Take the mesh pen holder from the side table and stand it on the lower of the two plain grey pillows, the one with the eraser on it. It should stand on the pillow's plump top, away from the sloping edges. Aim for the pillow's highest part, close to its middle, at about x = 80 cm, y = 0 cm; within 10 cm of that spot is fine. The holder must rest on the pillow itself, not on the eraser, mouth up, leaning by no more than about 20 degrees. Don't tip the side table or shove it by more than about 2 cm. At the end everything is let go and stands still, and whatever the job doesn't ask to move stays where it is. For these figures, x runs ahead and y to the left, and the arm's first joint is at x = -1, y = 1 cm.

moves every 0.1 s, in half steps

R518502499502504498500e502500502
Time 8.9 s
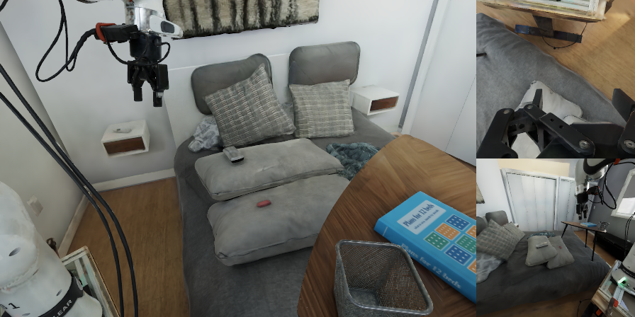C531 R437553413485597480423502564089e384490326

R571510493506516494500e508500507
R650520477513532487500e519498511
R739534443518550477500e531498516
R698530446513542483500e527498514
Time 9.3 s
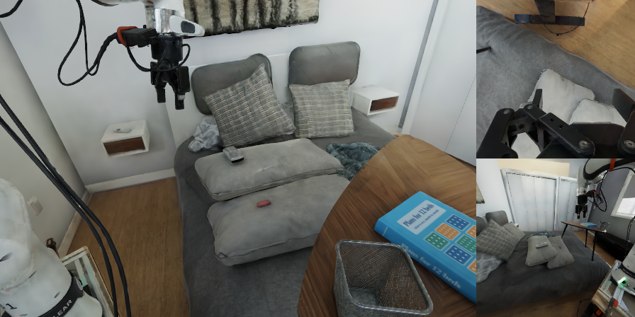C531 R457556409489599488434502575089e387490327

R735536407514552477500e535500515
R771536359512560469500e541500511
R711526383508546473500e530500506
R733528322508556469500e536500503
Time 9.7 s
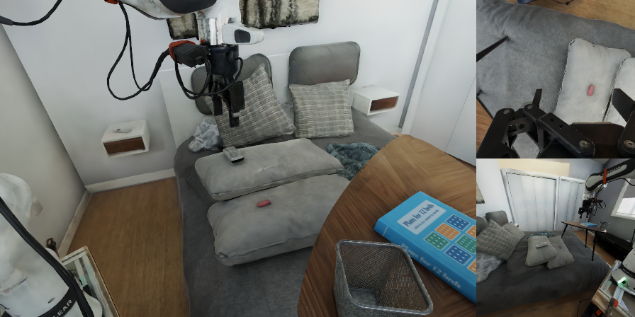C531 R494561391500600497457503590089e392490329

R743528267507562462500e540502497
R684520313504548468500e528502496
R676522262500552468500e533502490
R657520239496552466500e533502484
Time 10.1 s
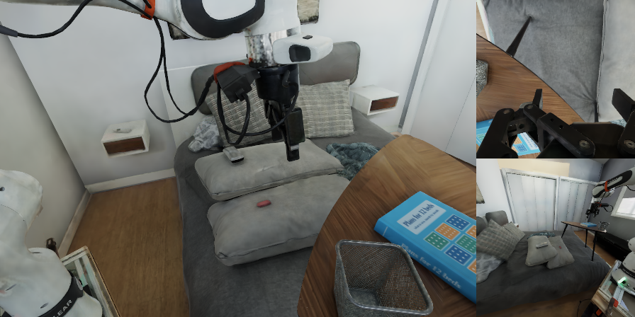C531 R524564357515599497485505599089e398490328

R610512303496538474500e523502488
R591514290496538476500e523502486
R569510315494532477500e519502487
R553506347493526479500e513502489
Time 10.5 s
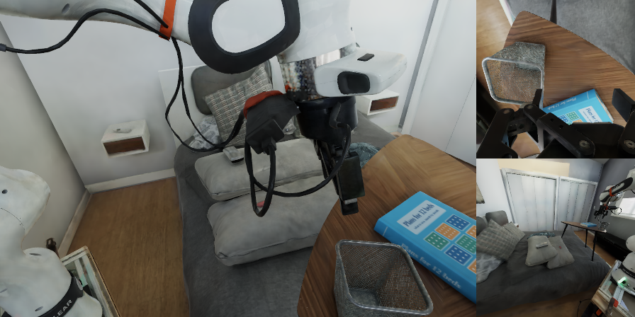C531 R539566325526596492505507600089e402490326

R531504404495518488500e509502493
R515500457497508492500
R507498492496502496500
R504496500
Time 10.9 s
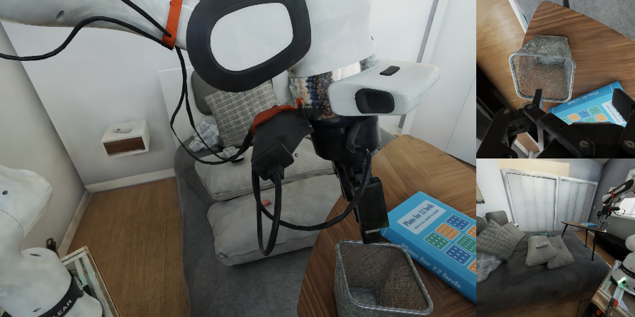C531 R541567316529595490510508599089e403491325

R504496500
R504496498
hold
hold
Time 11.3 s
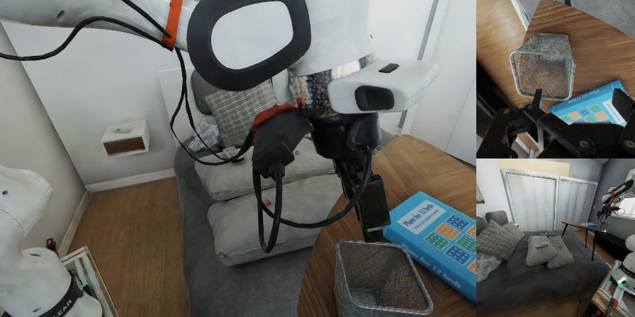C531 R542567316529595488511509599089e403491325

hold
hold
hold
R502516498500502500484
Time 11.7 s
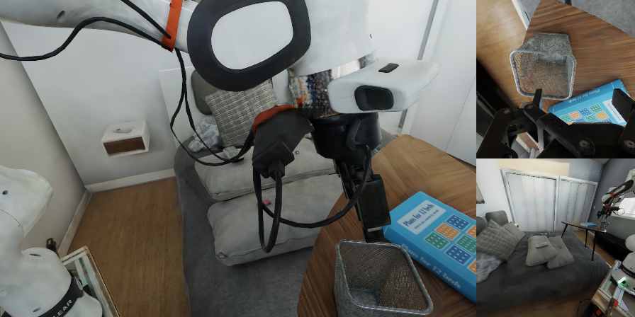C531 R542567316530595488511509599088e403491325

R504532496500502500484
R510554495500504500470
R517570491500504500481
R521574487500504500468
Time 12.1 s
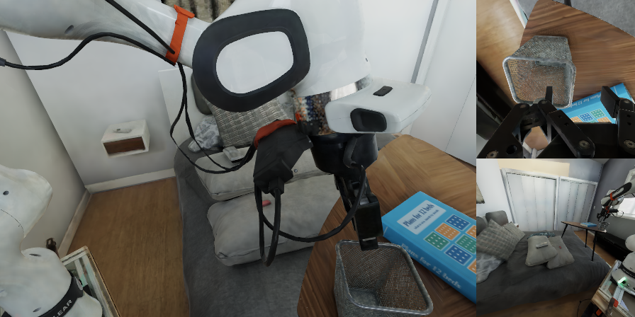C531 R543573316530595488512509599060e405491325

R521572485500502500475
R519558483500502500485
R517544483
R513524485500502500461
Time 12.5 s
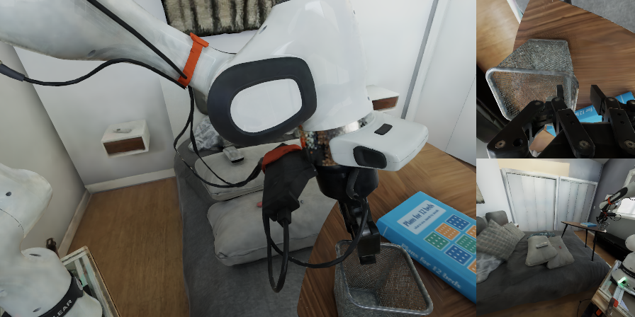C531 R545582316530595488513509599039e409492325

R509512485500502500461
R507502486500502500463
R505500486500502500474
R505500486500502500484
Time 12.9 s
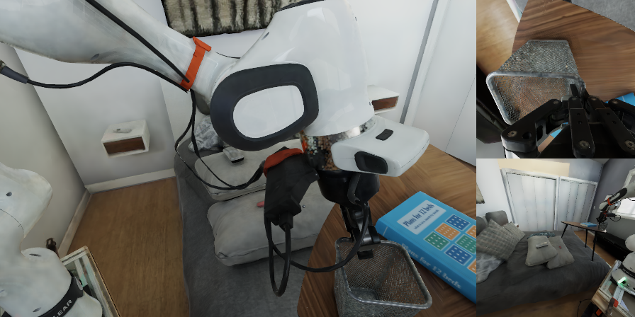C531 R545583315530595488513509599006e410492325

R505500488500500500494
R505500490500500502495
R502500494
R502502494
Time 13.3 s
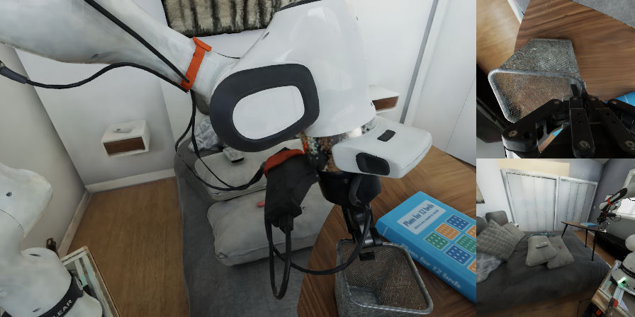C531 R545583314530594488514509599005e410492325

R502502496
R502502498
hold
hold
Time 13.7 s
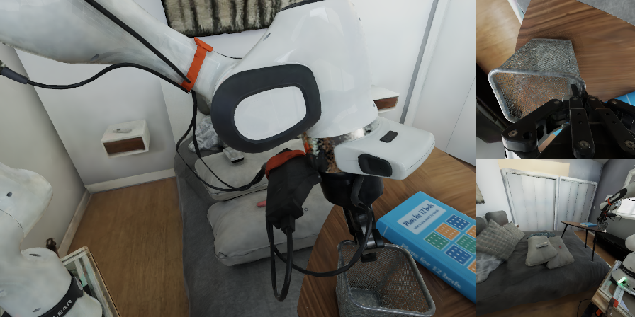C531 R546583314530594487514509599005e410492325

R500484500
R500466502
R498438506
R495414510
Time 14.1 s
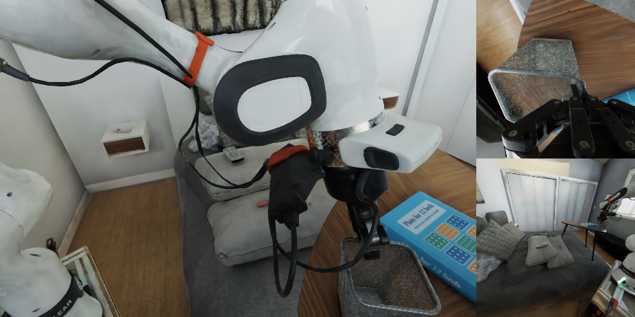C531 R547580313530595487514509599005e410492325

R491400519
R486396529
R484422529
R484450525
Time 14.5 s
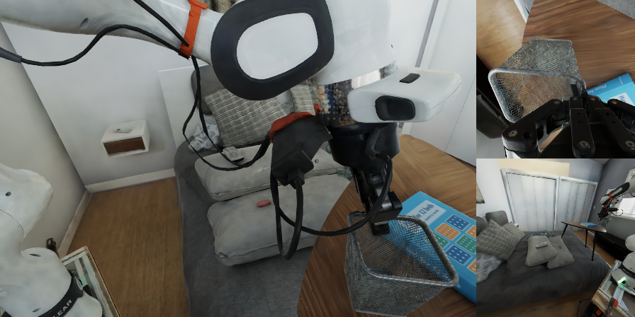C531 R547569314530594486514510598005e408492325

R485474519
R485488517
R487490515
R489490513
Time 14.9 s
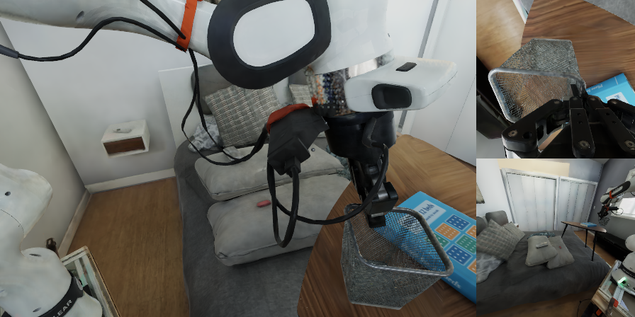C531 R546566316529595487514510599005e407491325

R493492508
R496496502
hold
R498504498
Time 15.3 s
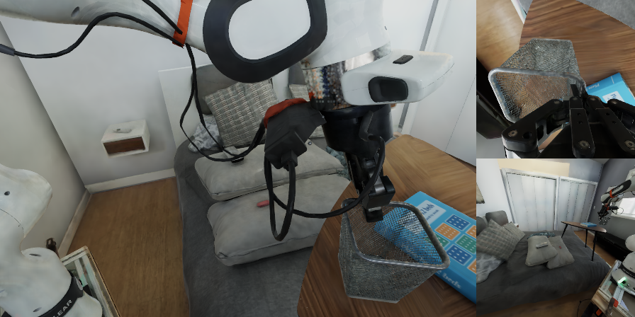C531 R545565317529595488513509599005e406491325

R498506498
R498506498
R498504498
R500504498
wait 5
R498498528
R494498558
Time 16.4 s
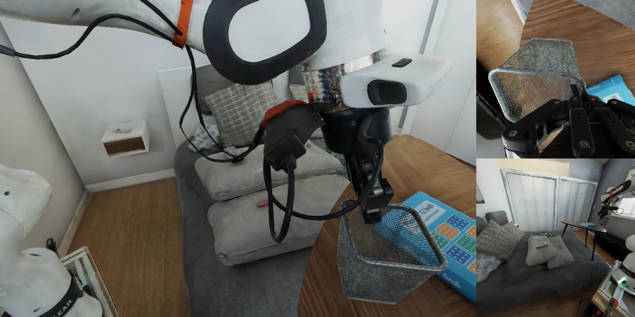C531 R545566317529595488513509599005e406491326

R490498585
R487496603
R482494605
R479494599
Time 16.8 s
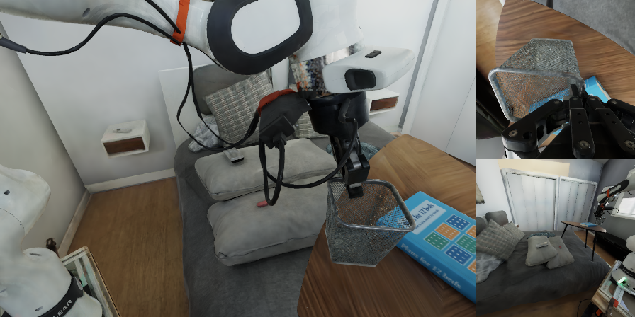C531 R544566333530595490511507599005e405491327

R477494593496502500496
R478494587496500500496
R481494565
R481496565494500500496
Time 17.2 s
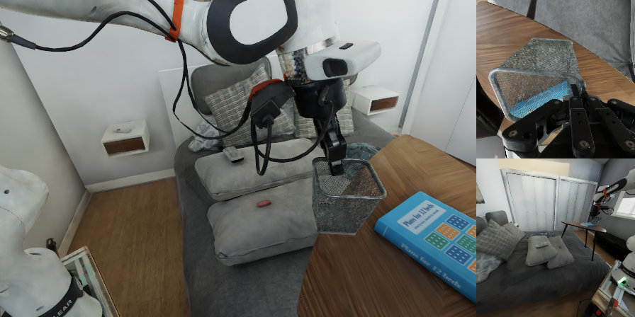C531 R542565347530595492508506600005e405491329

R483496567494498500496
R482494579494496500496
R483494565494498500496
R485494569494498500496
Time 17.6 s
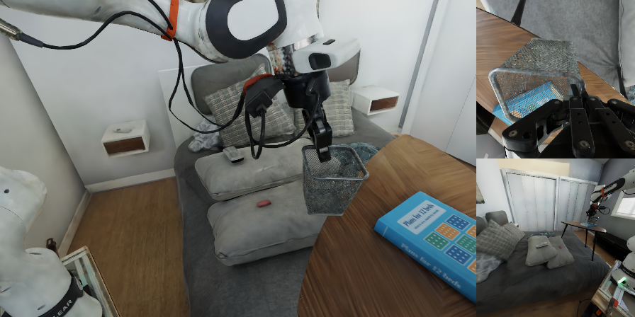C531 R540565359531595494503506600005e404491330

R487494571494496500496
R488492581494494500496
R491492566494496500496
R495492570494496500496
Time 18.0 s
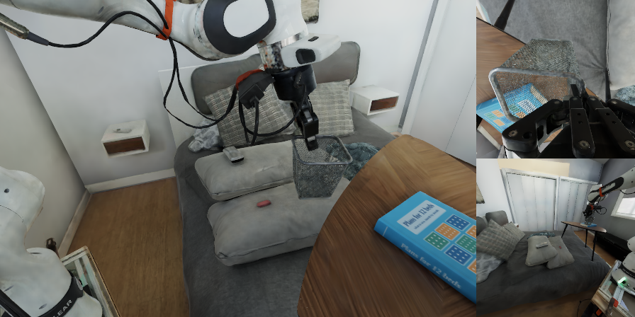C531 R537565369531595495498506600005e404491332

R499492574492494499496
R500492584492492499496
R505492573494494500496
R507498577494494502496
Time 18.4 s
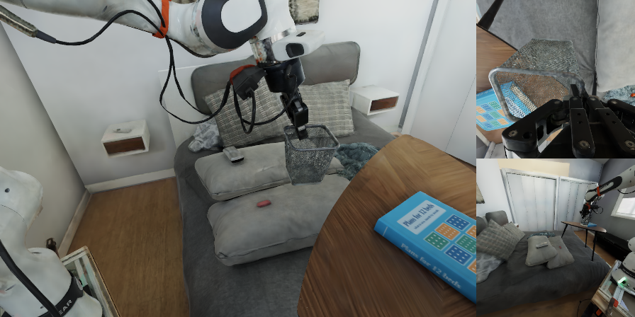C531 R534565382532595497491506599005e405491333

R508500579494494502496
R510504589494492500496
R511504575494494500496
R513510577494494500496
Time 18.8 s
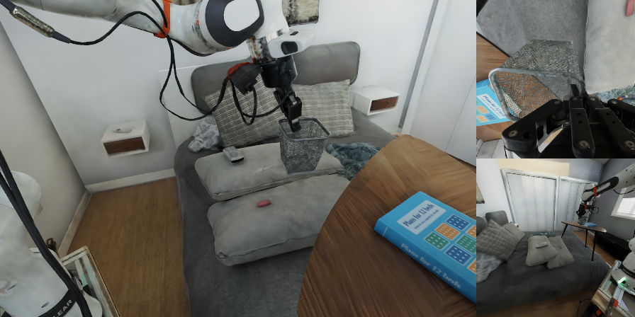C531 R533565394532595499484507598005e407492336

R514514579496494500496
R516518589496492500496
R517516575496494500496
R518524580496494498496
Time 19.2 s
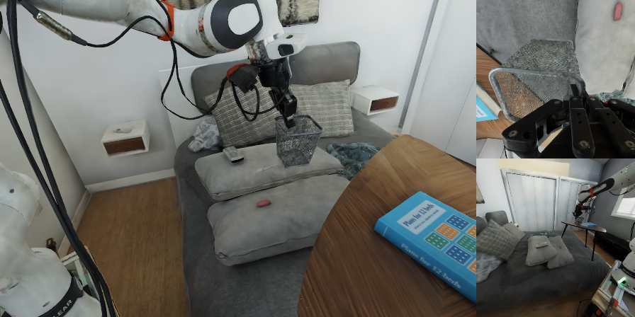C531 R532568405531595501477507597005e411493339

R520530580496492498496
R522536588496490496496
R524530578498492496496
R528538580498492496496
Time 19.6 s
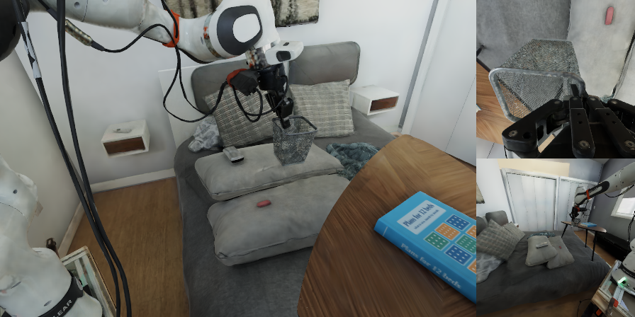C531 R531573415530595502470508595005e416495342

R532544581500492494496
R534552587500490494496
R531544574500494494496
R531552574500492496496
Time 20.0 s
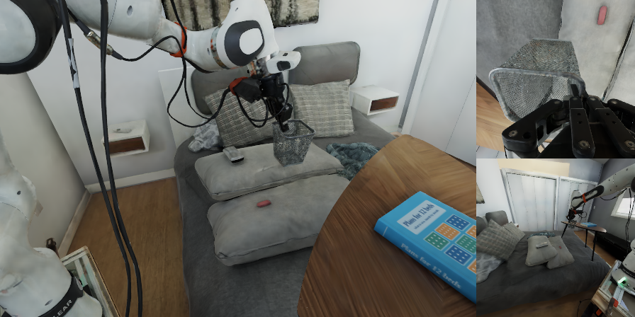C531 R532581425530595503464508593005e422498346

R533556575500492494496
R534564579500492494496
R533554567500494494496
R533558569500494496496
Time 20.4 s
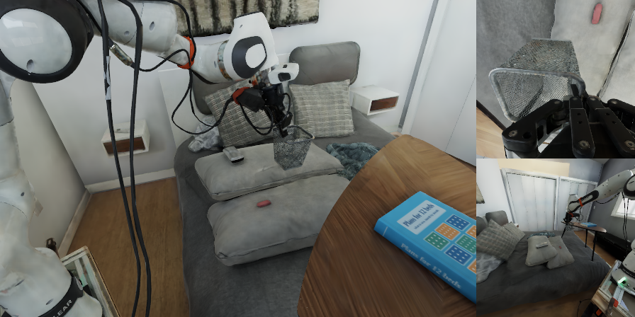C531 R533590433529595505459508591005e427502350

R535562569500494496496
R537568573502492494496
R533560565502494494496
R533564567502494494496
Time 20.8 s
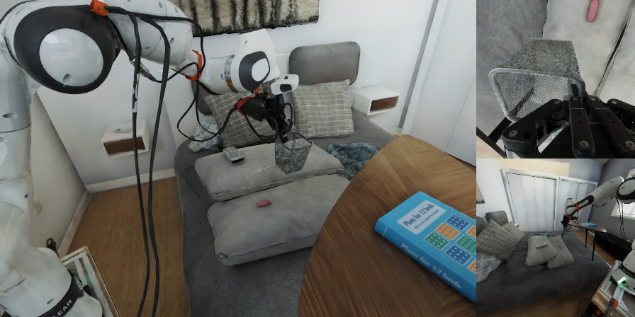C531 R534598439529595506455508589005e432506354

R533566569500494494496
R535572573500494494496
R531560564502496494496
R532568562
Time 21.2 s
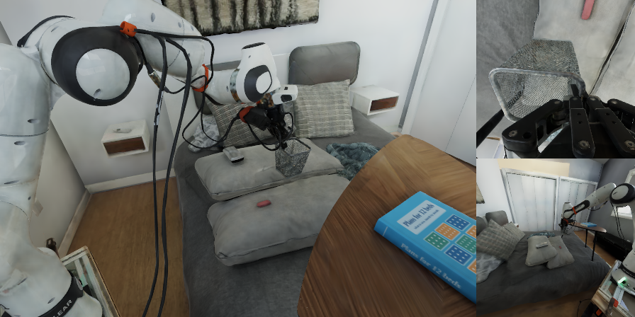C531 R536607447529596507451508587005e437512358

R534572561
R536580563500502494496
R532568556500502494496
R532574554500504494496
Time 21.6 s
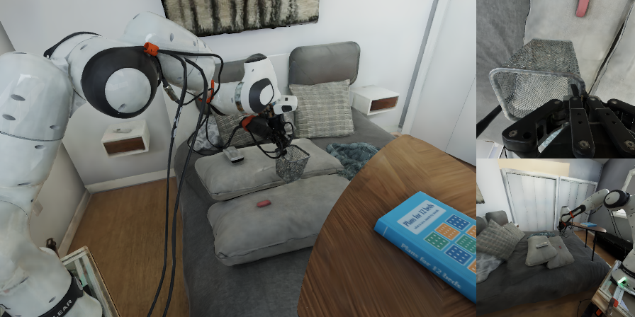C531 R537618453528596508449508586005e442519363

R532578552502504494496
R532586552503506492496
R531574544503506492496
R529576540501506492496
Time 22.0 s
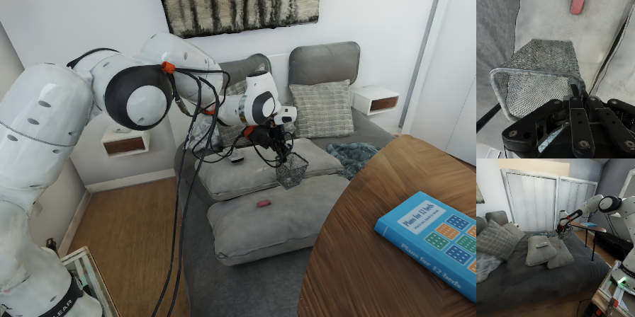C531 R538630458528596508449508586005e446528368

R527572538501504492496
R525568536501504492496
R524562532503504492496
R524546528503504492496
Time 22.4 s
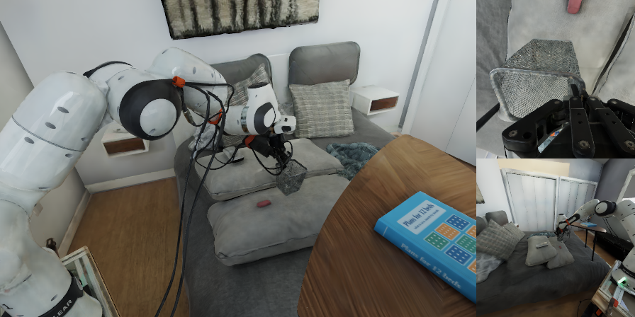C531 R539640461528596508449508586005e448534372

R522538524502506494496
R523532522500506494496
R521528520501506492496
R519528519501504492496
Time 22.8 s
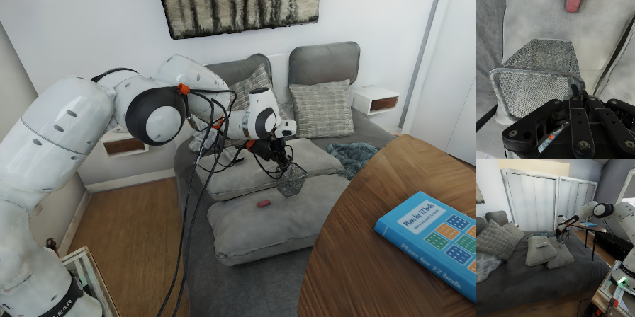C531 R539644462528596508449508586005e449537373

R517528517501504492496
R517528517502504494496
R517528515502506494496
R517524515503506492496
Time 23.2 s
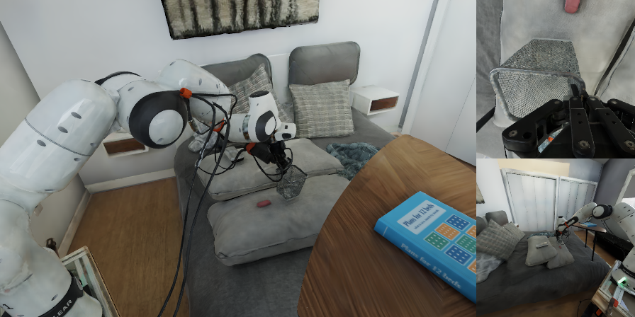C531 R539647462528596508449507586005e449539374

R517518515501504492496
R517512515501504492496
R515508515500504494496
R515506513500504494496
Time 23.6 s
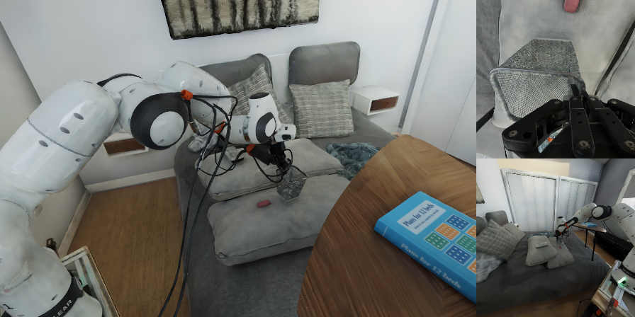C531 R540648463528596508449508586005e449540374

R515508511500504494496
R513508509500504494496
R508508507
R506504506
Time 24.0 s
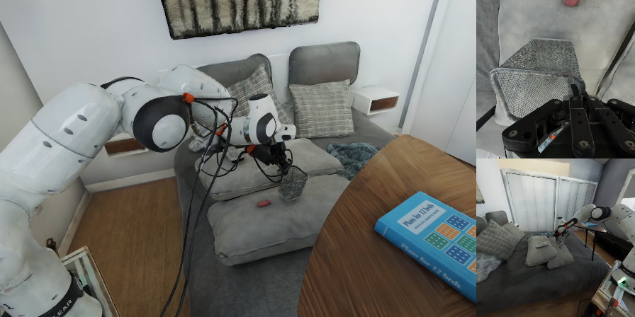C531 R541649464531595508451509587005e450542375

R502500502
hold
hold
hold
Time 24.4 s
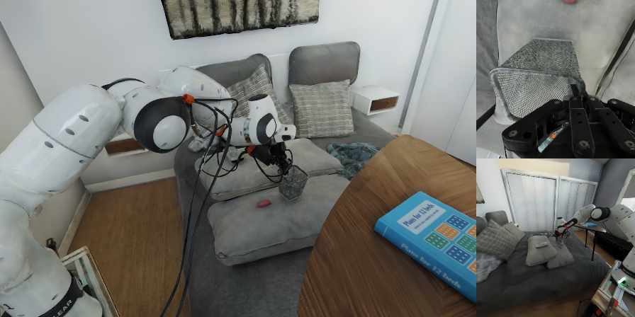C531 R542649464531595508451509587005e450543375

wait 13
R498504498
R498510498
R500516498
R500520500
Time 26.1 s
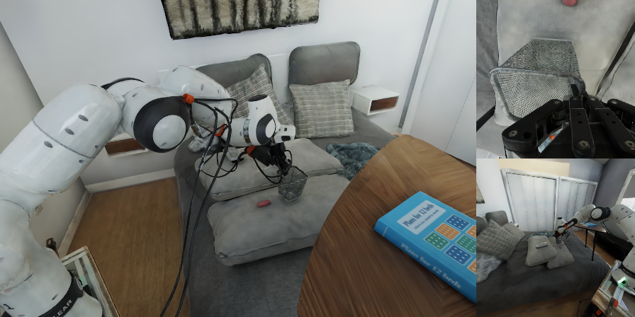C531 R541649464531595508451509587005e450543375

R502522500
R504522502
R506526502
R508528505
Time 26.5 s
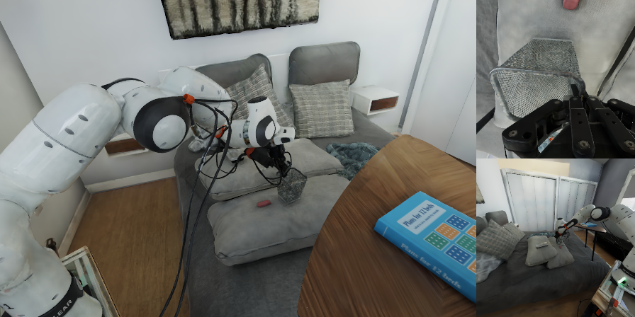C531 R540651463531595508451509587005e450543375

R508530507
R508532507
R510532507
R509532509
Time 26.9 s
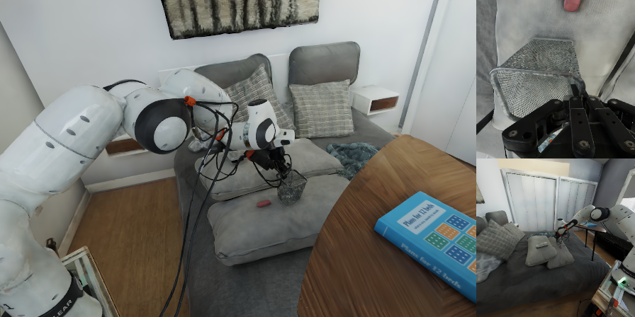C531 R540653463531595508450509586005e450544376

R509534509
R509538509
R500500500500500500496
hold
hold
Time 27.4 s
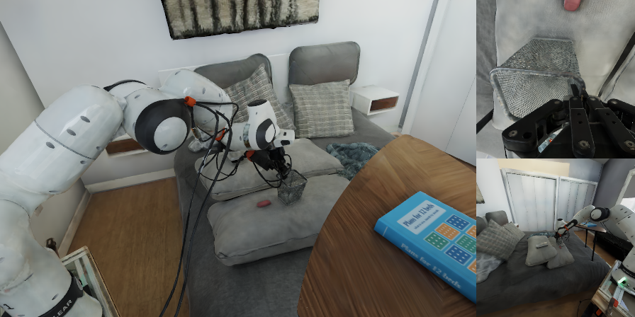C531 R540653463531595508450509586005e450544376

hold
R500504500500500500540
R498502500500500500540
R500502500500500500540
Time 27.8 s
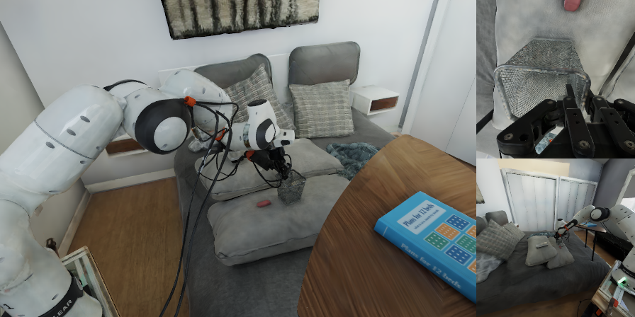C531 R540653463531595508450509586017e450544376

R500502500500500500540
R500500500500500500540
R500500500500500500540
R492476497500500500540
